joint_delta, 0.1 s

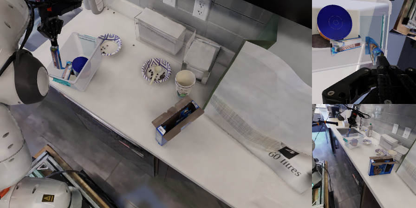R joints 37 29 8 -73 4 78 -68, 413 426 243, -37 -18 -91, -85 -34 41, 2. Camera 201 -308 949, 35 29 -89, 66 -75 1

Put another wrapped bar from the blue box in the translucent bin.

R494557503538512488487498
